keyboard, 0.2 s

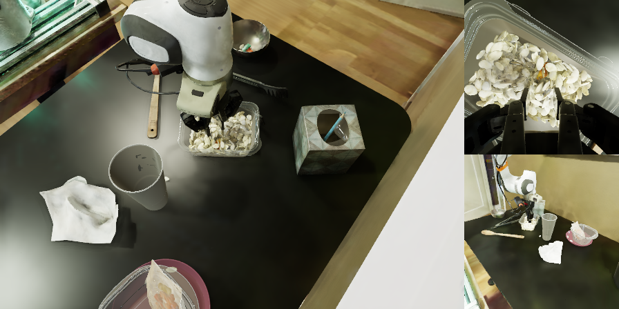R -43 665 406, 0 100 0, -89 0 -46, 33. Camera 723, 0 89 45, 100 0 0

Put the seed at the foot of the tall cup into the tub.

> a4 r23 s3 k1 e1 x1
